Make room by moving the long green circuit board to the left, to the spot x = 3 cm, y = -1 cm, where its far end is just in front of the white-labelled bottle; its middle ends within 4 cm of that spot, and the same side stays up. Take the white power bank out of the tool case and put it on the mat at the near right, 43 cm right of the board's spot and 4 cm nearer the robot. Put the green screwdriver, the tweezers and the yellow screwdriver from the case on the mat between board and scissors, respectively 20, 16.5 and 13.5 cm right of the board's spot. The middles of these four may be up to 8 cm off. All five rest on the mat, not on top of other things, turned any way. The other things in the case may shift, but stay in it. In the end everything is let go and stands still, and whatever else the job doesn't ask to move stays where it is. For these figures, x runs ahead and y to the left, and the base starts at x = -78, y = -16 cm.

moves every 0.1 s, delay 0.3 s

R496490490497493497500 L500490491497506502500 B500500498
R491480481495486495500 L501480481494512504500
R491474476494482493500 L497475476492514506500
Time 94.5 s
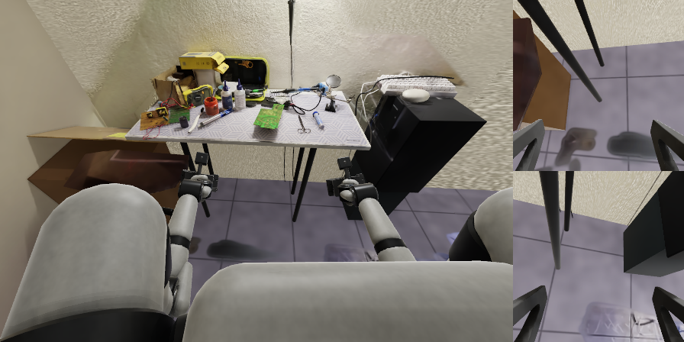C546 R585659390514566574597477502089e574605273 L440654392487563576598521500089e453605273

R491481471492482493500 L500481473491514506500
R489483469492482493500 L501484471491514505500
R489480471492482493500 L501482472491514505500
R490480471492482492500 L499480473491514505500
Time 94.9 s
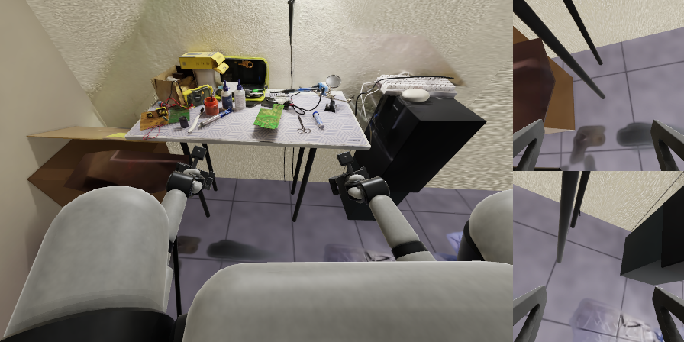C546 R582648385506568573593471520089e584603267 L439644387493567574595527484090e442601268

R490480472492482492500 L498479473491514506500
R490480471492482493500 L496479473491514506500
R489480471492482493500 L497479473491514506500
R489480471492482493500 L497479473491514506500
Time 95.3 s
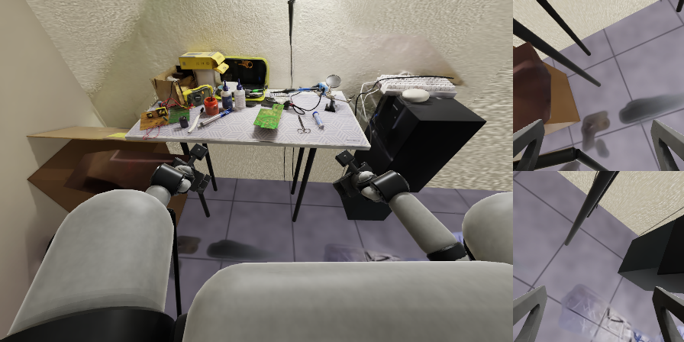C546 R579639376497574567584465542089e597596263 L441636378502574567588531464090e430595263

R492479472492483493500 L498479473491514506500
R492479472492483492500 L498480473491513506500
R491480471491482492500e529431510 L498481472491513506500
R490480471491482493500e526400520 L499482472491514506500
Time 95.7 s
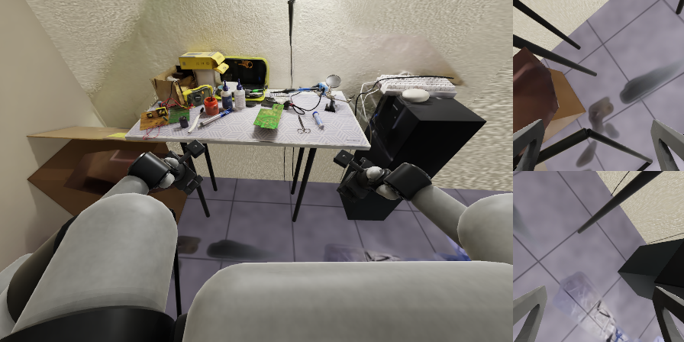C546 R574628365488581557564462567089e611580261 L440624368509582557574533442090e416580259

R495473476494482491500 L500482472491514506500e485464490
R499466480496483490500 L502483471490515505500e490472488
R497464483496483491500 L501485470490515505500
R493464484496482492500 L502488469489514505500
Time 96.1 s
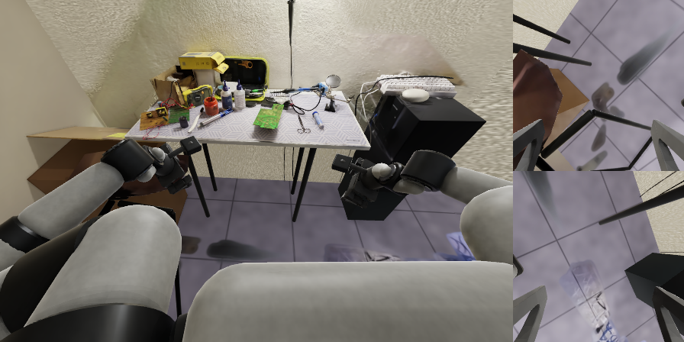C546 R569622353483589542543468585089e620554265 L439613359511588547559533426090e408567255

R492465483497482493500 L503490468488514504500
R491467481496482493500 L502486470489514505500
R492468480495482493500 L499482474492514505500
R491467481496482493500 L499480475492514505500
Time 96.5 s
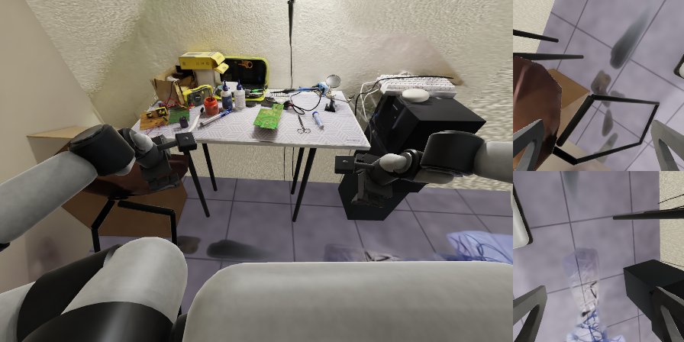C546 R566610343484594530517472595089e619528265 L439602349512593535539528412090e406559250

R492469479495483493500 L498480474492513504500
R492470479495483493500 L497477476493512505500
R491470479495482493500 L496477477493512505500e502491490
R491472477494482493500 L497478478495513504500e503478484
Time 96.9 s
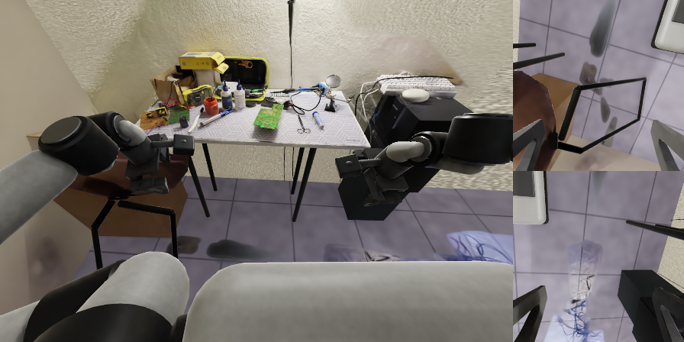C546 R562599334487597518491480598089e616515259 L440594338510598520517518403090e408560245

R495482487497490496500 L501493484493508501500
R494480485497490496500 L504501480492508499500
R494485489497492497500 L501491488495505501500
R496489494498496499500 L498488493496502502500
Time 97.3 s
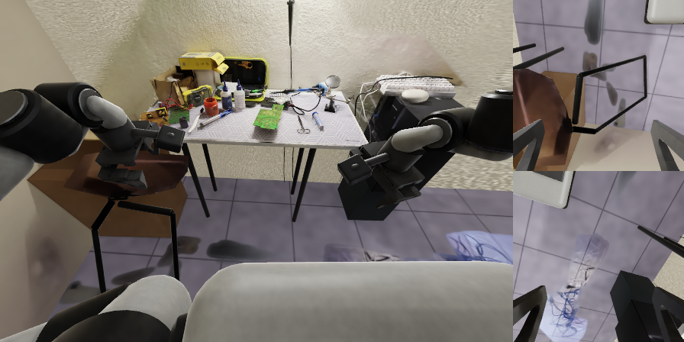C547 R562585320493599509469490594089e615504248 L439578327503599515499515401090e410553236

R495483490497492498500e497469507 L499485490498505501500
R498487488496493498500e496468507 L500485490498505501500
R497486498500495498500 L497487493496501502500
R495478497500492497500 L498485490498504501500
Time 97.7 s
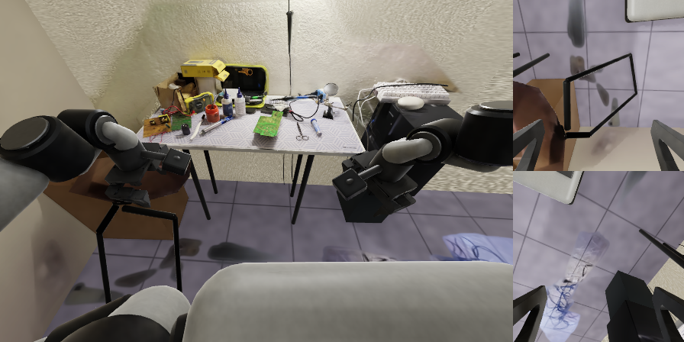C547 R563590316496600505460494592089e618505249 L444587323503600507489507401090e414554234

R496485488497493497500 L500484490498505501500
R498492492497496499500 L498488492496502502500
R497496497e497479511 L498493497496499501500
R500498497e496486506 L500493499
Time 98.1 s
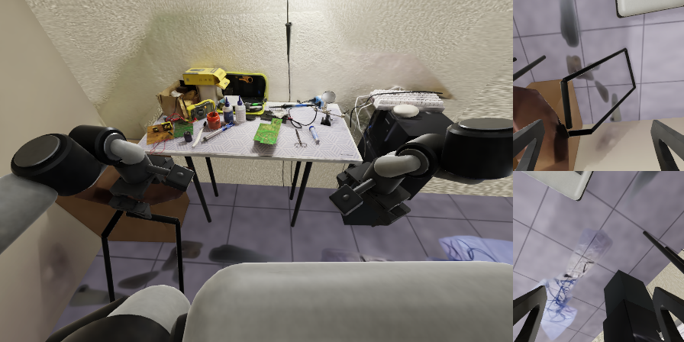C546 R560600311500600503453498588089e613510249 L441597318501600504481504402090e410561231

R499496500 L500497499
R499496503
R499502495
R500504495
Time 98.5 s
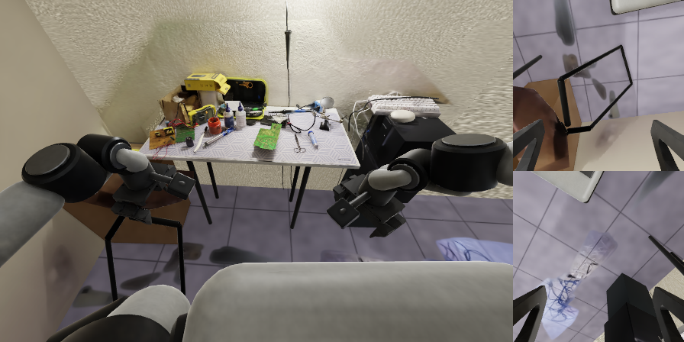C547 R557607310500600499451501587089e611511254 L438602318499600501481501402090e409562231

hold
hold
hold
B505502500
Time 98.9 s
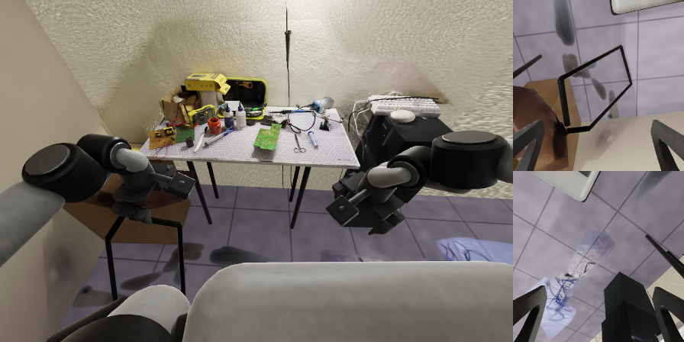C547 R557606311500600501450499587089e611511254 L438602318499600501481501402090e409562231

B510503500
B514504500
B517506500
B518506500
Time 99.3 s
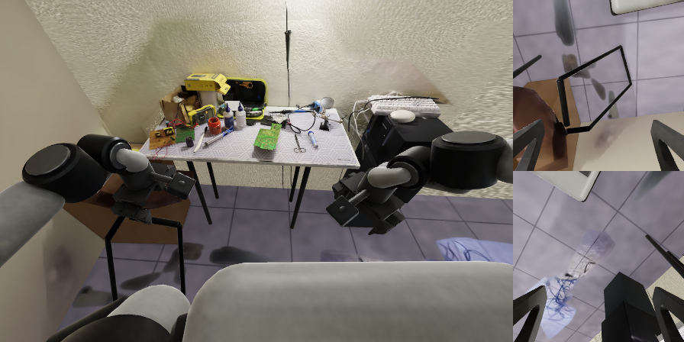C547 R557606311500600501450499587089e611511254 L438602318499600501481501402090e409562231

B518506500
B519506500
B519506500
B519506500
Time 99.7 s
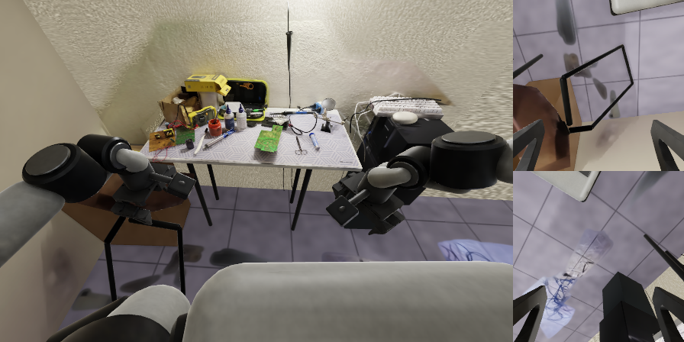C546 R556603311500600501450499586089e611508254 L438599317499600501482501402090e409559230

B519506500
B518506500
B518506500
B518506500
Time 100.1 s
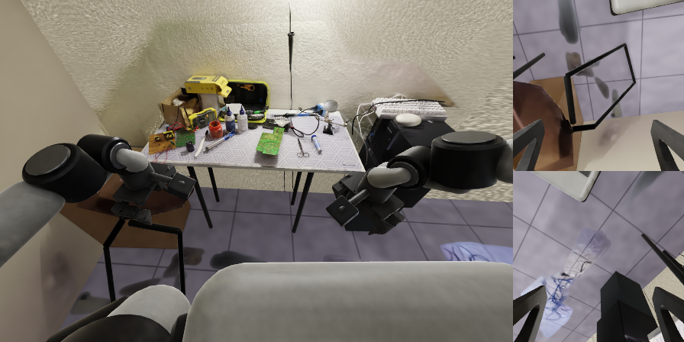C546 R561607317500600501449499586089e616512260 L442603322499600501483501402090e414563234

B518506500
B518506500
B519506500
B519506500
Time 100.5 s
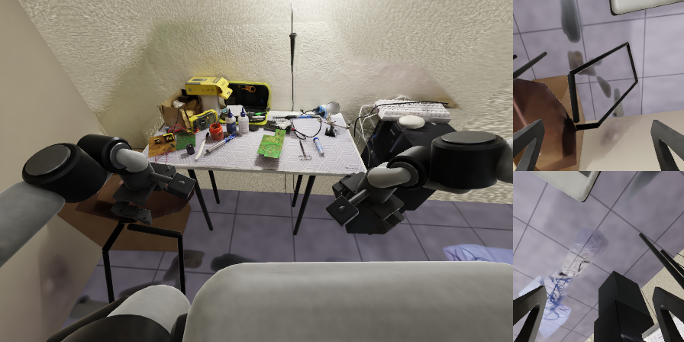C546 R561611314500600501450499587089e615516257 L443607320499600501482501402090e414567233

B519506500
B519506500
B518506500
B518506500
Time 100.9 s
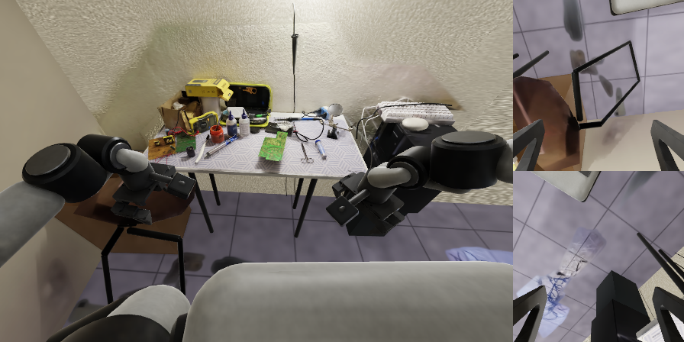C546 R557602310500600501450499587089e611507252 L439598316499600501481501402090e409558229

B518506500
B518506500
B518507500
B518507500
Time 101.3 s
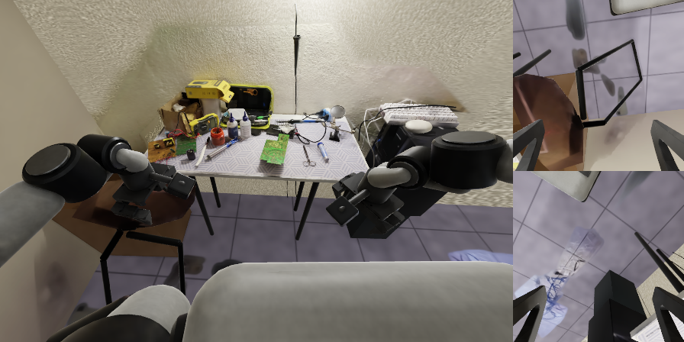C546 R558604313500600501451499587089e612509255 L440601319499600501481501402090e411561233

B519507500
B519506500
B519506500
B519506500
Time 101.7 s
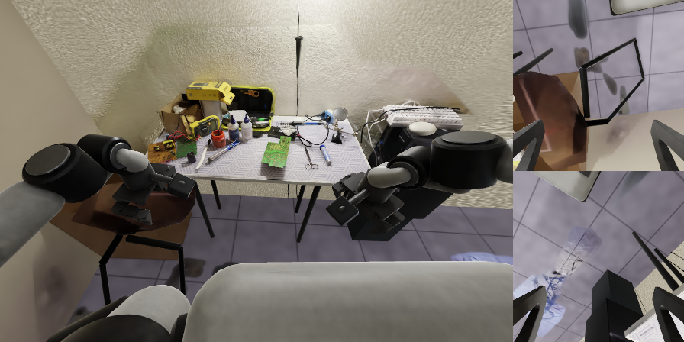C546 R556604307500600501450499586089e611509250 L438601313499600501482501402090e409561226

B518506500
B518506500
B518506500
B518506500
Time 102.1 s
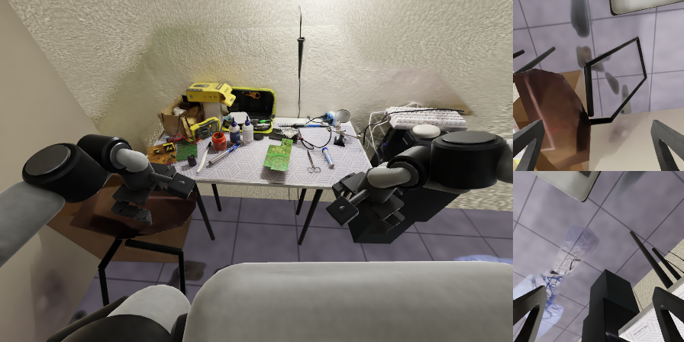C546 R561607312500600501449499586089e616512255 L443603317499600501482501402090e414563230

B519506500
B519506500
B519506500
B518506500
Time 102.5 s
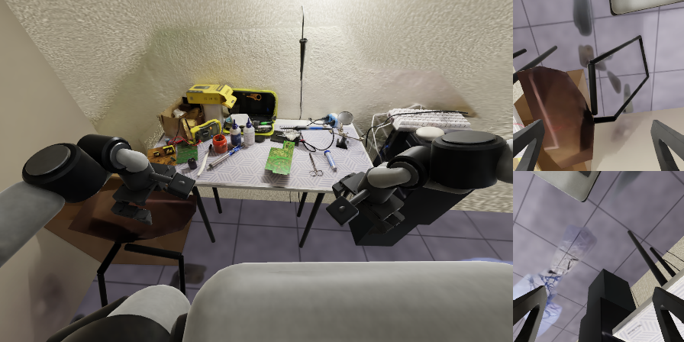C546 R556608314500600501449499586089e611513258 L438605319499600501483501402090e410565232

B518506500
B518506500
B518506500
B519506500
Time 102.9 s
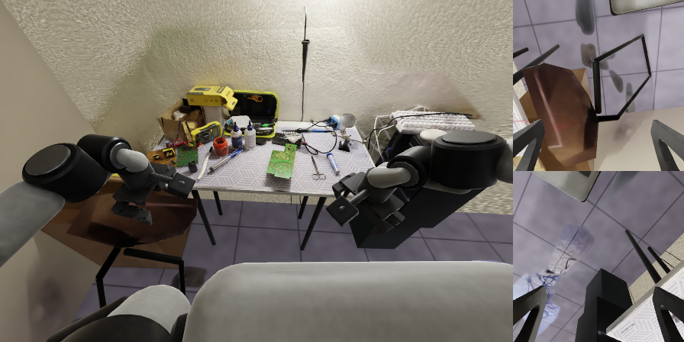C546 R558602315500600501449499586089e613507258 L440598320499600501482501402090e411559233

B519506500
B519506500
B518506500
B518506500
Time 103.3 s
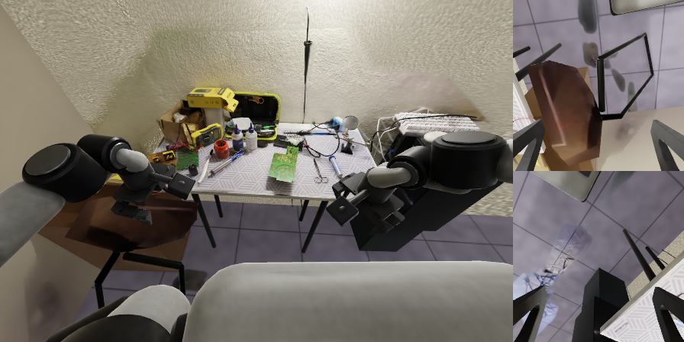C546 R559604311500600501450499586089e613509254 L440600316499600501482501402090e412560229

B518506500
B518506500
B519506500
B519506500
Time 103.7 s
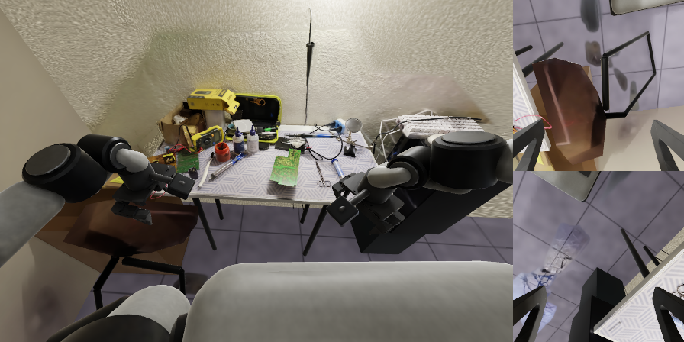C546 R559606312500600501449499586089e613511255 L440603317499600501482501402090e412563230

B519506500
B518506500
B518506500
B518506500
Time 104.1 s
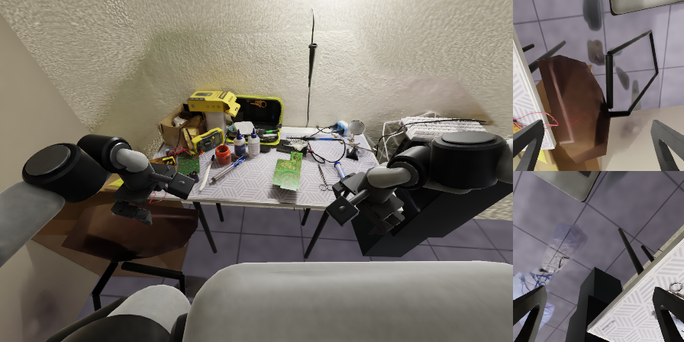C546 R560604312500600501450499587089e614509255 L442600318499600501481501402090e413560231

B518506500
B519507500
B519507500
B519507500
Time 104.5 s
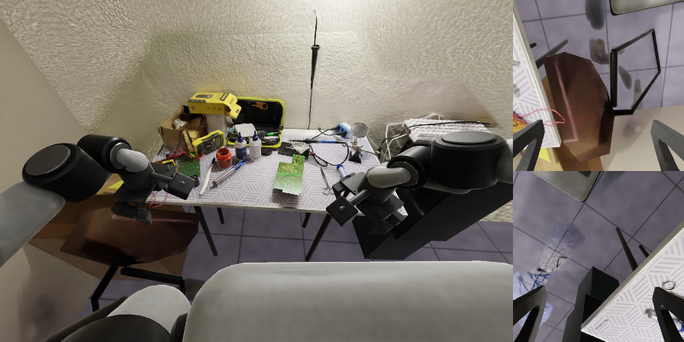C546 R558606311500600501449499586089e613511255 L440602316499600501483501401090e412562228

B519506500
B518506500
B518506500
B518506500
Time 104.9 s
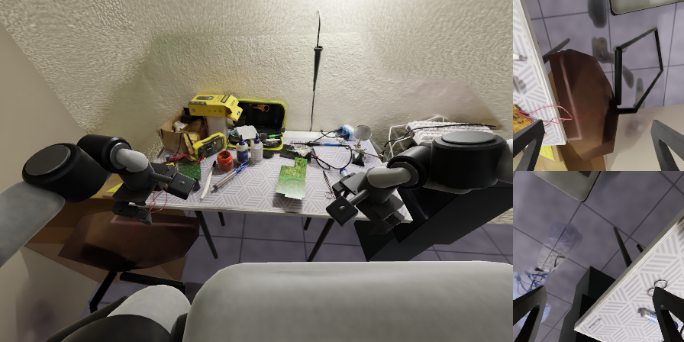C546 R558606312500600501449499586089e613511256 L440603317499600501483501401090e412563230

B518506500
B518506500
B518506500
B518506500
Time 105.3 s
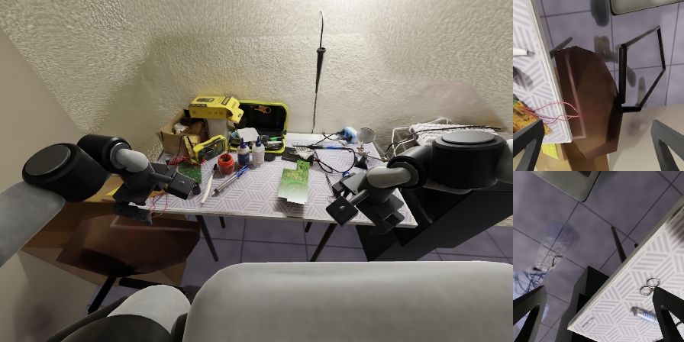C546 R557605311500600501449499586089e612510255 L438601316499600501483501402090e410561229

B519506500
B519506500
B519506500
B519506500
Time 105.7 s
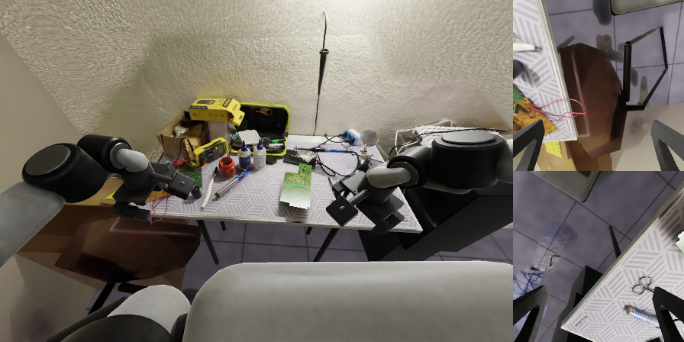C546 R554604311500600501450499586089e608509254 L436600316499600501482501402090e407560229

B518506500
B518506500
B518506500
B518506500
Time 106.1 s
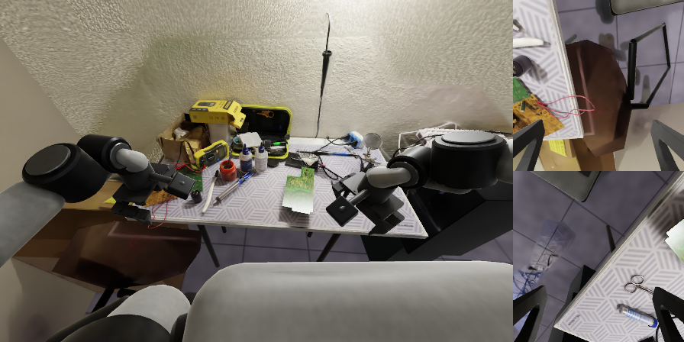C546 R559603311500600501449499586089e614508254 L441599316499600501482501402090e413559229

B518506500
B519506500
B519506500
B519506500
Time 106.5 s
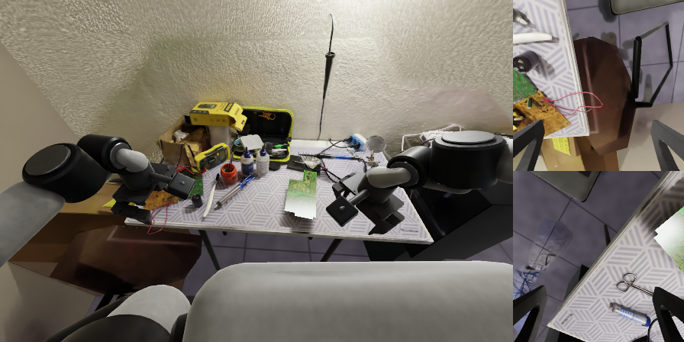C546 R559603314500600501449499586089e614508257 L441600319499600501482501402090e412560232

B519506500
B518506500
B518506500
B518506500
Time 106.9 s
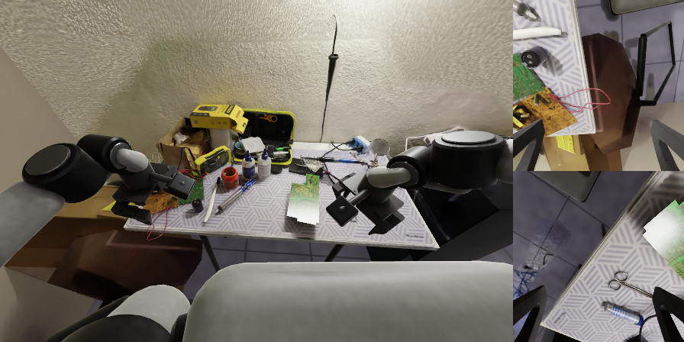C546 R559604313500600501450499587089e613509255 L441601319499600501481501402090e411561232

B518506500
B519506500
B519506500
B519506500
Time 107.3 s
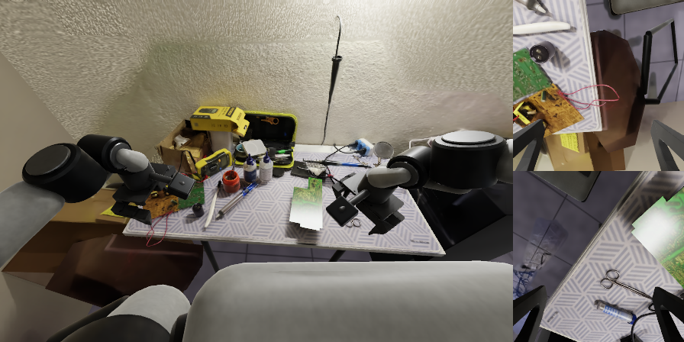C546 R556610314500600501449499586089e611515257 L438606319499600501482501402090e410567232

B518507500
B518507500
B518506500
B518506500
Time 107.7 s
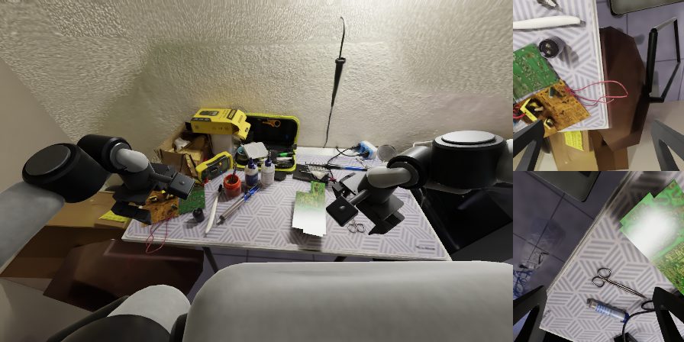C546 R556607313500600501449499586089e611512257 L438603319499600501482501402090e409563232

B519506500
B519506500
B519506500
B518506500
